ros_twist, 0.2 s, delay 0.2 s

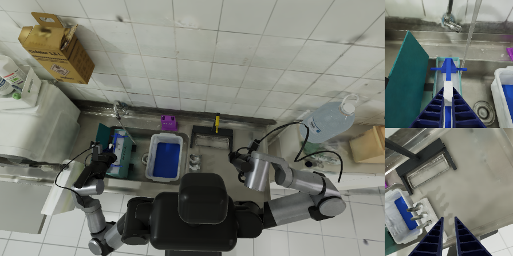R 246 -198 423, 36 1 -93, -51 -84 -20, 19. L 337 463 293, 85 -1 -52, -2 -100 0, 12. Camera 53 12 1326, 37 0 -93, 2 -100 1

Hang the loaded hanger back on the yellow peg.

right_twist: {linear: {x: 0.000, y: 0.000, z: 0.000}, angular: {x: 0.00, y: 0.00, z: 0.00}}
right_gripper: {position: 0.018}
left_twist: {linear: {x: 0.000, y: 0.002, z: 0.117}, angular: {x: -0.03, y: 0.05, z: -0.03}}
left_gripper: {position: 0.000}
